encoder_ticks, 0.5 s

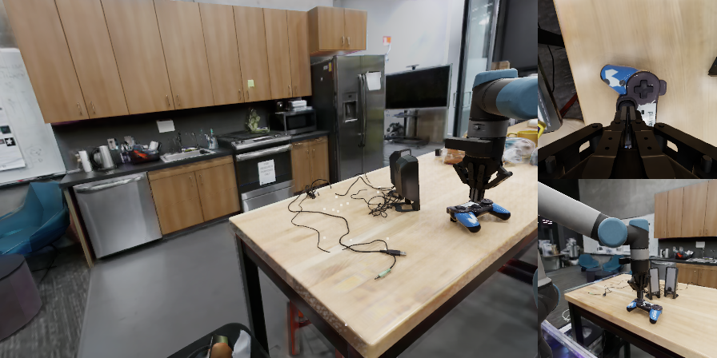R joints -216 -97 123 -117 -90 -128, 405 -131 87, 1 0 -100, 100 3 1, 1. Camera -13 577 383, 91 -30 -30, -35 -93 -10
-412,948,3448,719,1024,591,1

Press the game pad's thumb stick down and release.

-414,957,3459,703,1024,590,0
